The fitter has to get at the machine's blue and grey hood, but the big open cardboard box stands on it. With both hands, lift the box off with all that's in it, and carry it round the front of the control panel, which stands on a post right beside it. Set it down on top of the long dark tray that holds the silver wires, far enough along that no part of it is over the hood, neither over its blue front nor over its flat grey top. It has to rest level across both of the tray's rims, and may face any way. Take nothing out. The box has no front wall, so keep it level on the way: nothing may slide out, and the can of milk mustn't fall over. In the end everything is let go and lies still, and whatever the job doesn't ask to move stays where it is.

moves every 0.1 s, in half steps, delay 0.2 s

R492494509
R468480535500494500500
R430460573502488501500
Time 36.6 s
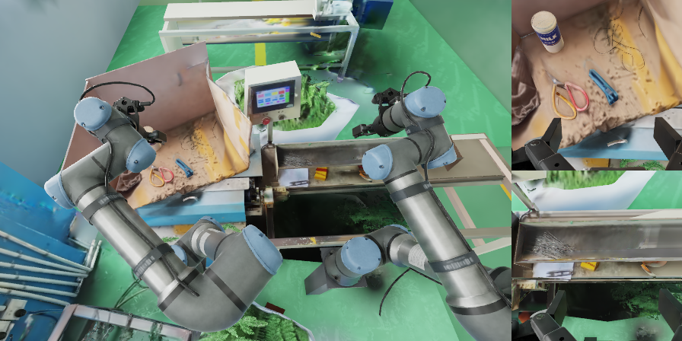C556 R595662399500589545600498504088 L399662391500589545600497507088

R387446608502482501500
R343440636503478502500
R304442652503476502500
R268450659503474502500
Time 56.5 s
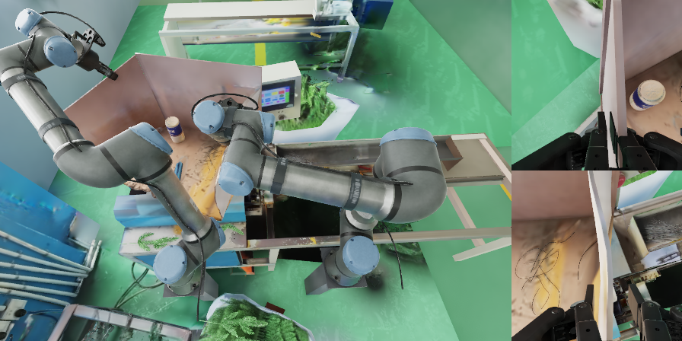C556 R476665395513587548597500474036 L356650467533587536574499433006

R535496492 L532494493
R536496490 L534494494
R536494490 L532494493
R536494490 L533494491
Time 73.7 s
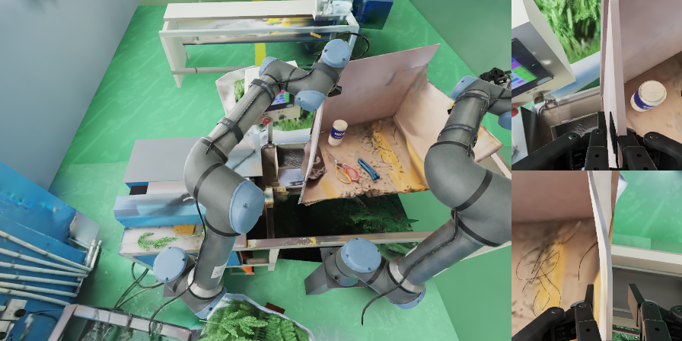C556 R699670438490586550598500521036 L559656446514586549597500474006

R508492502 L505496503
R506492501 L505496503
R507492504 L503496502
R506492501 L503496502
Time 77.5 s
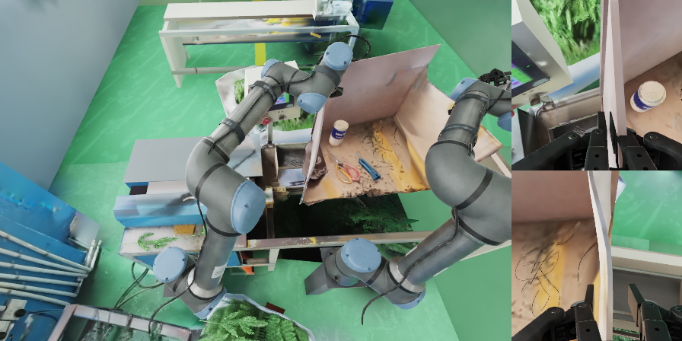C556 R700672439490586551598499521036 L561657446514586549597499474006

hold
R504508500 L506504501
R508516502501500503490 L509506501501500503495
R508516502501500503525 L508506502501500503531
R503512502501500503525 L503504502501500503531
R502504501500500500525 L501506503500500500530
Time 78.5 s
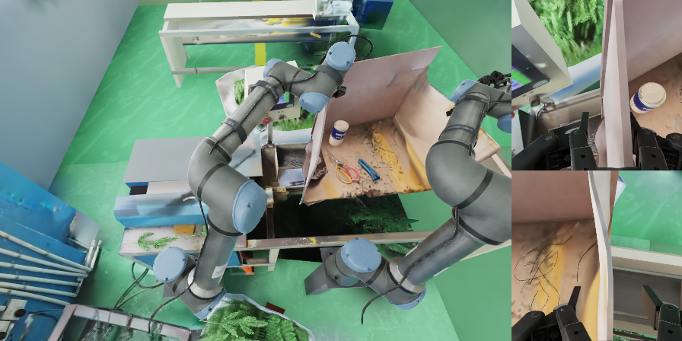C556 R702673439489585551598500521061 L562657446513586550597500474037

R499504502 L502506501
L502504501
hold
hold
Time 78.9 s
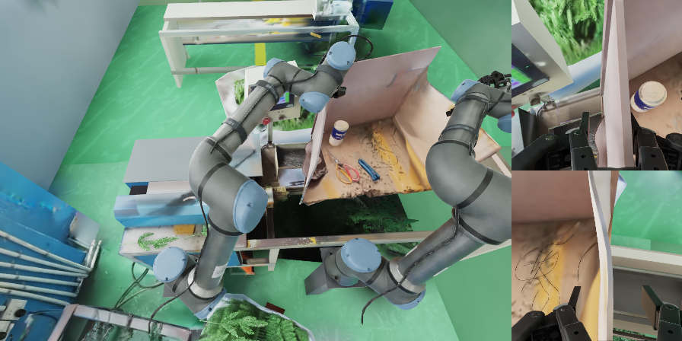C556 R702673439489585551598500521061 L562657446513586549597501474037

hold
R503478488500500500511 L496478486500500500512
R505458475500500500511 L493458475500500500512
R511420453501500498517 L487420454501500498540
R513396441501500498507 L485394443503500499530
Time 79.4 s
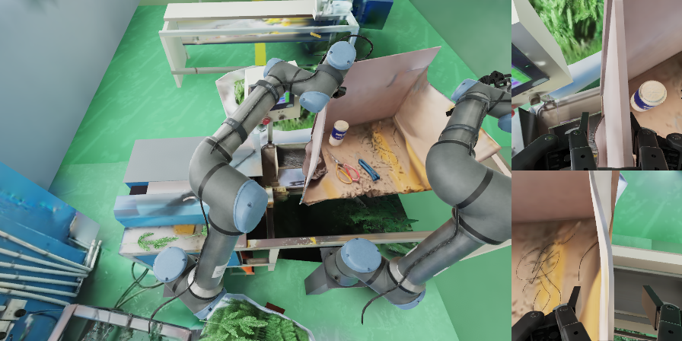C556 R702672438488586550598501521066 L562656445512586549597501474043

R513384434501500498515 L481384436503500499538
R512388435500500500509 L482388439500500500525
R507430460501500498509 L488430461500500500513
R504466481 L495464481
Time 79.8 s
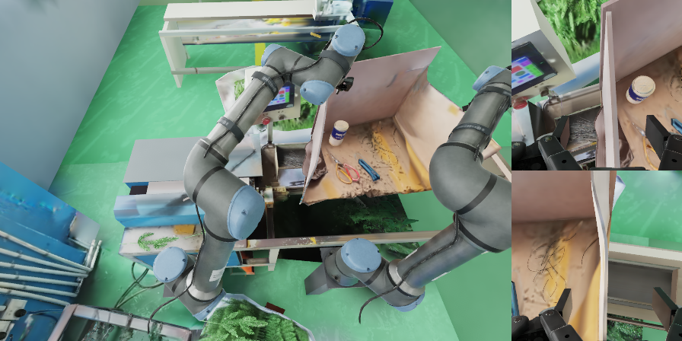C556 R704653427488586550598501521087 L559637435513586549597501474087

R499496497
R499496497
R499496497
R499496497
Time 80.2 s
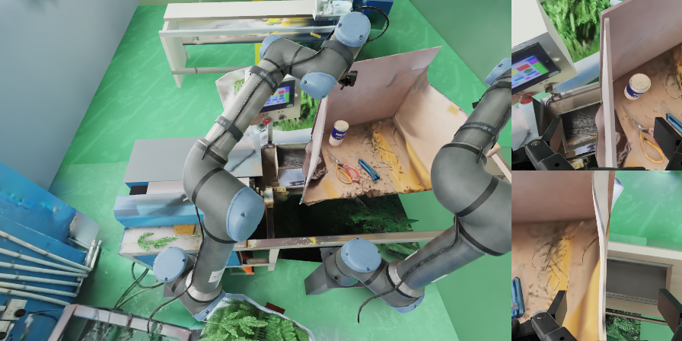C556 R704649425489585551598500521087 L558633432512586549597501474088

hold
hold
hold
hold
hold
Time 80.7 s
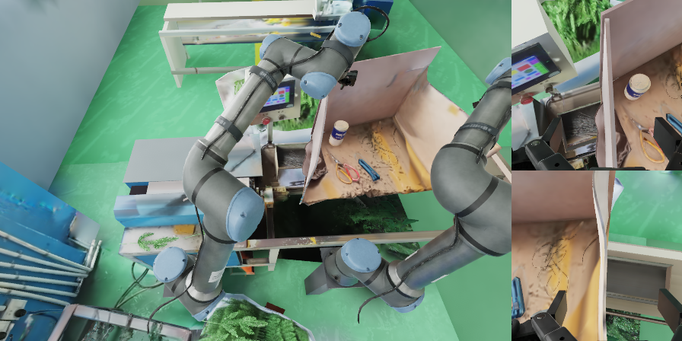C556 R704649424489585551598500521087 L558633432513586549597501474088

hold
hold
hold
hold
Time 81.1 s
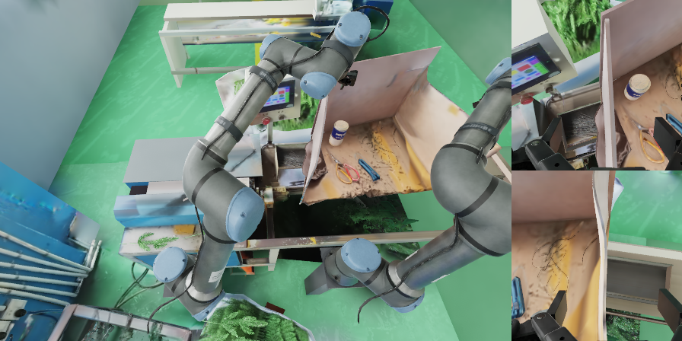C556 R704649424489585551598500521087 L558633432513586549597501474088

hold
hold
hold
hold
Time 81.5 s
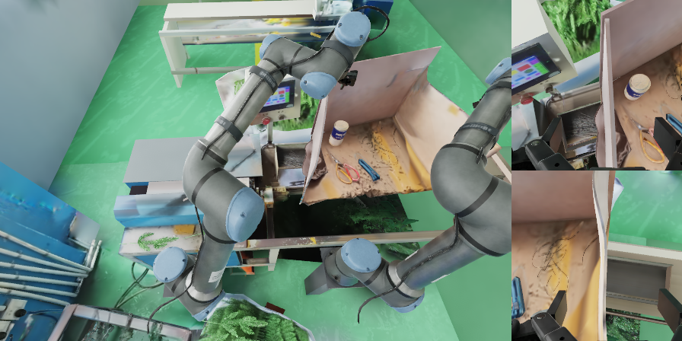C556 R704649424489585551598500521087 L558633432513586549597501474088

hold
hold
hold
hold
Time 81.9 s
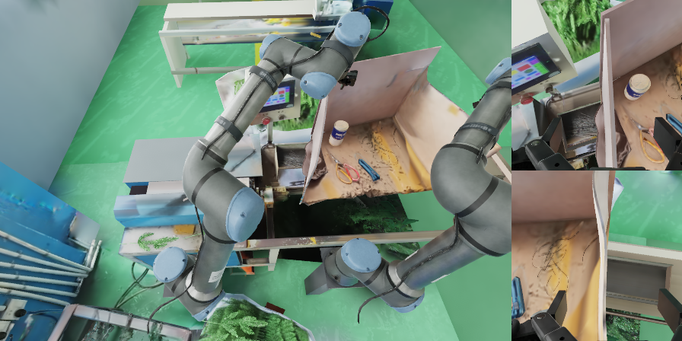C556 R704649424489585551598500521087 L558633432513586549597501474088

done
